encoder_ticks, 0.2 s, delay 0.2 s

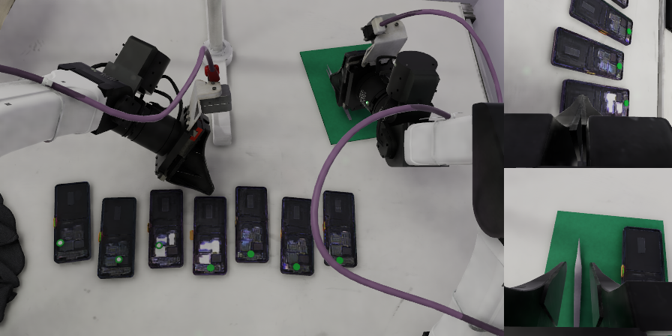R joints 1 120 55 43 -15 -5, 520 -249 45, 89 28 -35, 30 -96 -1, 25. L joints -28 119 77 -26 59 26, 291 -9 60, -24 -84 -48, -83 -7 55, 0. Camera -2 4 722, 44 -11 -89, -2 -99 11
2064,3408,2675,2536,1881,1994,25,1724,3404,2920,1755,2715,2345,0

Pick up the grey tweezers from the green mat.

2065,3453,2682,2567,1874,1985,26,1724,3404,2920,1755,2715,2345,0
